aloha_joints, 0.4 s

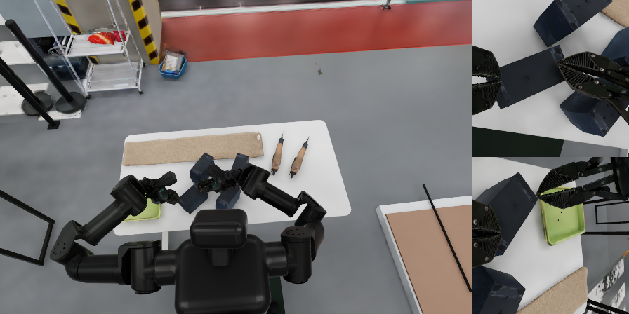R joints -39 -28 54 -110 -26 48 31, 419 116 130, 14 79 -60, 99 -17 1, 0. L joints -24 69 -30 -134 26 61 -50, 365 214 138, 13 -43 -89, -95 -30 0, 2. Camera -157 -48 1408, 50 -2 -87, -6 -100 -2
[-0.427, 1.205, -0.516, -2.342, 0.456, 1.072, -0.870, 0.02, -0.687, -0.486, 0.941, -1.920, -0.447, 0.839, 0.543, 0.00]

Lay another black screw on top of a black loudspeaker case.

[-0.483, 1.150, -0.580, -2.350, 0.407, 1.097, -0.891, 0.00, -0.688, -0.485, 0.943, -1.917, -0.448, 0.844, 0.544, 0.00]
